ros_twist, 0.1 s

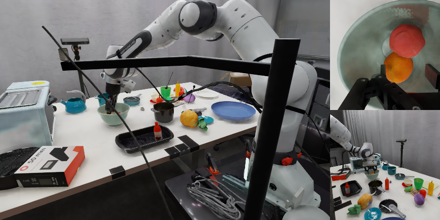R 671 346 65, 8 16 -98, -86 50 1, 67. Camera -338 570 485, 82 -44 -38, -48 -88 0

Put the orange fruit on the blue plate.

twist: {linear: {x: -0.002, y: 0.000, z: -0.030}, angular: {x: 0.00, y: 0.00, z: 0.00}}
gripper: {position: 0.067}
